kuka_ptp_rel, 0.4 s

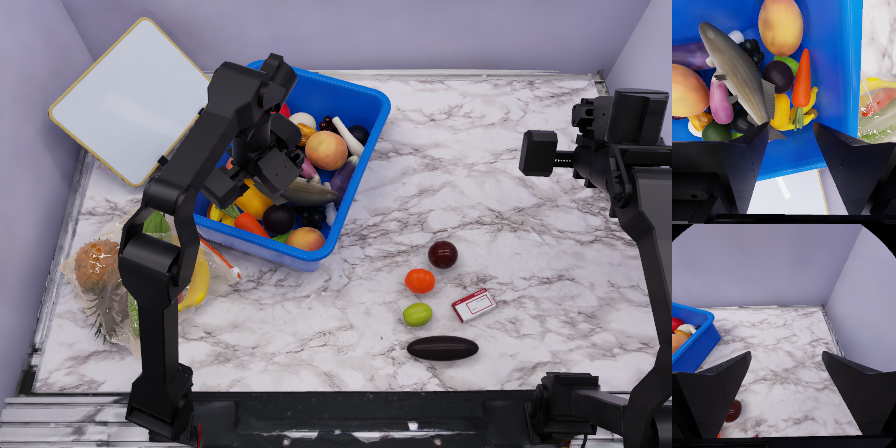R joints -2 70 74 -44 0 1, 354 -314 281, 77 -3 -63, -4 -100 0, 86. L joints -22 115 114 -88 -8 108, 365 186 162, 7 13 -99, -77 63 3, 50. Camera -165 41 948, 49 0 -87, 1 -100 0

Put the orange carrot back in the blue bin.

L: PTP_REL {A1 2.17, A2 -2.28, A3 3.60, A4 1.97, A5 5.98, A6 2.42}
L: GRIP(51.5)
